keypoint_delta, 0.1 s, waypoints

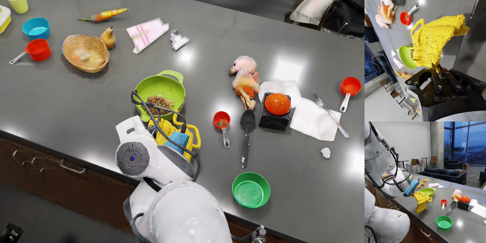R -98 921 539, 1 82 57, -33 54 -77, 14. Camera 1091, 0 83 56, 100 0 0

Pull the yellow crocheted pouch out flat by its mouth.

R473538507495510486504494507
